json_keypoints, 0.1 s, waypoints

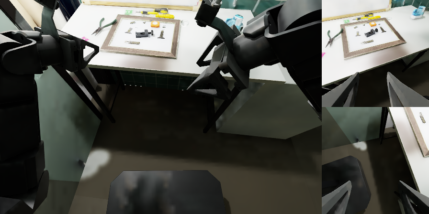R 427 -56 159, 21 59 -78, 94 -35 -1, 80. L 540 213 146, 77 -41 -50, -47 -88 -1, 45. Base. Camera 216 25 393, 49 0 -87, -1 -100 0
{"right": {"points": [400.9, -126.5, 253.3, 380.0, -38.6, 159.9, 473.3, -73.8, 159.1]}, "left": {"points": [447.9, 261.8, 205.4, 524.4, 184.2, 145.6, 555.0, 241.0, 146.0]}, "base": [0.0, 0.0, 0.000]}

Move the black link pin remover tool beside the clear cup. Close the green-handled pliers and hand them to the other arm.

{"right": {"points": [400.9, -127.2, 252.8, 380.2, -38.7, 160.0, 473.4, -73.8, 159.1]}, "left": {"points": [449.2, 262.9, 204.4, 525.4, 184.9, 144.8, 556.1, 241.9, 144.6]}, "base": [14.4, -4.6, 0.006]}
